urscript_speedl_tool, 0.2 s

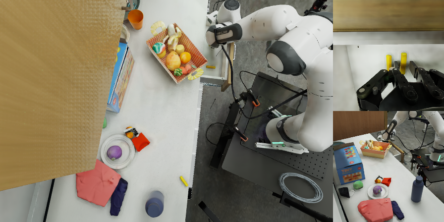R 288 1135 645, 0 100 0, -13 0 -99, 31. Camera 995, 0 98 20, 100 0 0

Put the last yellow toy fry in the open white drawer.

speedl(in_tool([0.000, 0.005, -0.084, -0.01, 0.02, 0.00]), a=5)
rq_move(136)
